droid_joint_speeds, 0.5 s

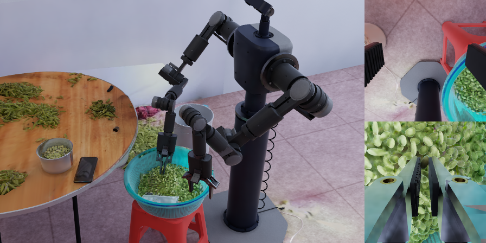R joints -48 95 37 -71 26 84 -13, 488 20 -167, 23 19 -95, 89 -43 13, 8. L joints -130 -105 89 -104 22 146 -33, 453 418 30, -5 2 -100, 66 -75 -5, 75. Camera 919 1472 1157, -29 -77 -56, -94 35 0

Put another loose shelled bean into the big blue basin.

[0.00, 0.00, 0.00, -0.01, 0.00, 0.00, 0.00, 0.68, 0.00, 0.00, 0.00, 0.00, 0.00, 0.00, 0.00, 0.00]
